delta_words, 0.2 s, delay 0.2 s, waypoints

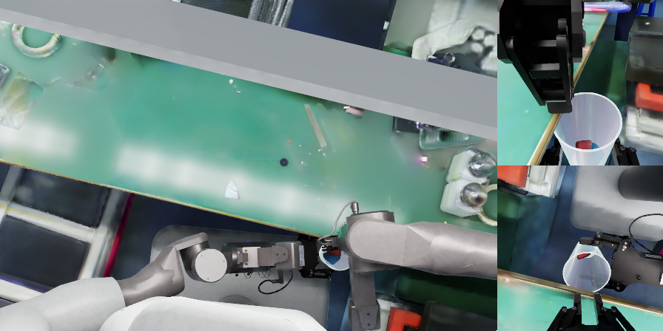R 170 1101 29, 0 100 3, -100 0 -6, 16. L 167 1183 8, 95 31 4, 5 -1 -100, 56. Camera 1113, 0 99 15, 100 0 0

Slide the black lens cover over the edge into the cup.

R left 2 up 10 away 8 cw 1 open 1 L left 1 down 1 near 1 tipaway 1 ccw 1 close 13
